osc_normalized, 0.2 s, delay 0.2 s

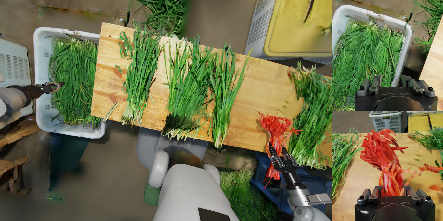R 228 -386 81, 68 29 -67, 27 -95 -14, 44. L 209 618 108, 19 9 -98, 44 -90 0, 46. Camera 345 174 723, -18 -4 -98, 29 -96 -1

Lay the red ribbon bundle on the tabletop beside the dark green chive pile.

[0.077, 0.152, 0.067, 0.069, 0.026, 0.027, 1.00, 0.035, -0.091, 0.028, 0.003, 0.000, 0.029, -0.54]
